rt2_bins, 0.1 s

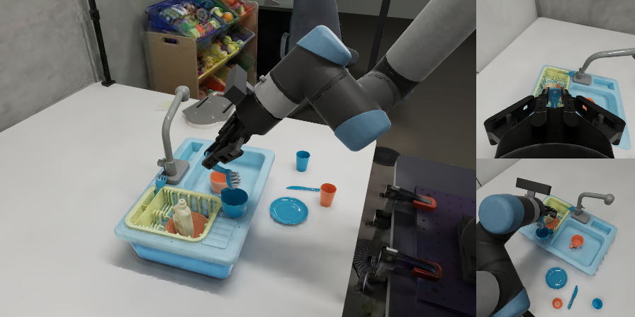R 541 56 252, 62 23 -75, 34 -94 0, 25. Camera 282 541 642, 31 -75 -59, -92 -39 0

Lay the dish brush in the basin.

0 128 128 128 128 128 128 255
